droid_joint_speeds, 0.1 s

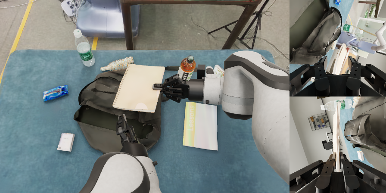R joints 11 11 -19 -131 86 100 -82, 534 -88 256, 18 95 -25, -29 -19 -94, 9. L joints -30 -26 -17 -158 78 137 89, 394 20 289, 83 22 -51, 42 37 83, 47. Camera 243 -37 876, 39 0 -92, -1 -100 0

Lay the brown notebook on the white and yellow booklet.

[-0.11, 0.08, -0.06, -0.01, -0.10, -0.12, -0.18, 1.00, 0.01, 0.02, 0.13, -0.03, -0.07, 0.05, -0.01, 0.44]
